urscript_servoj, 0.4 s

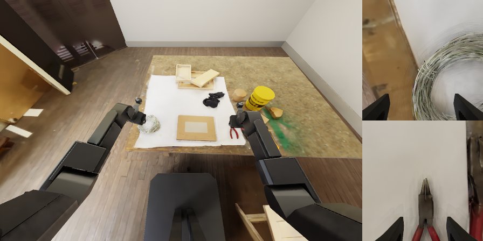R joints -9 18 6 -82 -18 -5 72, 532 -299 31, 30 -1 -95, -4 -100 0, 43. L joints 17 -25 -18 76 28 -7 -72, 556 277 39, 23 -8 -97, -30 -95 1, 65. Torso joints 20. Base. Camera 219 24 617, 50 0 -86, 0 -100 0
servoj([-0.1524, 0.3068, 0.1042, -1.4286, -0.3180, -0.0942, 1.2506]) # right
rq_move(145) # right
servoj([0.2928, -0.4343, -0.3163, 1.3266, 0.4913, -0.1307, -1.2552]) # left
rq_move(90) # left
set_torso([0.020])
set_base([0.000, 0.000, 0.0000])

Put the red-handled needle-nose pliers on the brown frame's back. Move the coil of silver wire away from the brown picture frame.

servoj([-0.1554, 0.3068, 0.1060, -1.4104, -0.3180, -0.0921, 1.2382]) # right
rq_move(142) # right
servoj([0.2933, -0.4343, -0.3203, 1.3051, 0.4913, -0.1334, -1.2392]) # left
rq_move(88) # left
set_base([0.000, 0.000, 0.0003])
